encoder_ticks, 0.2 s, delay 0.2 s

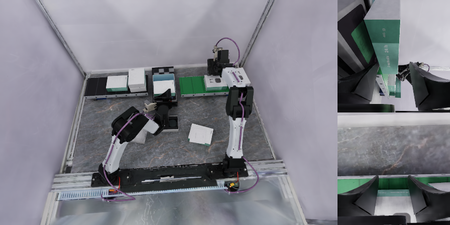R joints -2 134 115 -24 -1 -1, 611 -324 100, 74 0 -67, 0 -100 0, 59. L joints -46 129 59 67 -45 -92, 448 -20 107, 100 -1 -4, 4 0 100, 64. Camera -175 2 968, 50 -2 -87, -6 -100 -2
2020,3574,3357,1778,2035,2033,59,1527,3518,2722,2813,1531,1003,64

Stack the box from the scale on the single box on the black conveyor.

2018,3430,3122,1863,2031,2029,59,1556,3514,2720,2812,1532,1003,65
